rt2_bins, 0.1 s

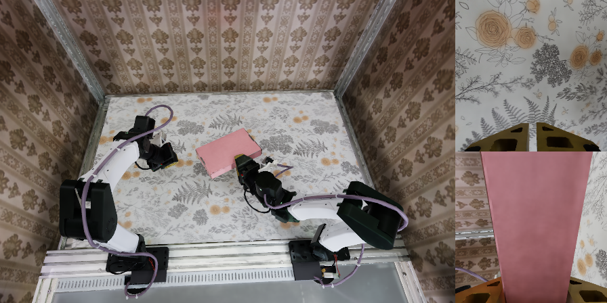R 283 -40 161, 87 46 -20, -16 -12 -98, 29. L 312 191 115, 20 -44 -87, 24 -84 48, 0. Camera -146 25 935, 52 -3 -86, -5 -100 1

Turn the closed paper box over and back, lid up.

0 125 126 117 126 131 128 190 128 128 128 128 128 128 255
